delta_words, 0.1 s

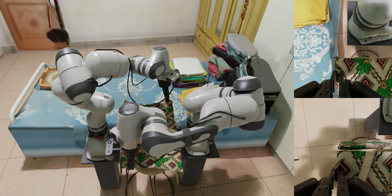R -73 810 489, -5 100 0, -5 0 100, 9. L 126 806 943, 19 98 0, 5 -1 -100, 10. Camera 1070, 0 65 76, 100 0 0

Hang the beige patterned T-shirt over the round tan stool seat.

R left 2 down 3 near 7 tipaway 0 close 9 L left 2 down 5 near 7 tipaway 0 close 10
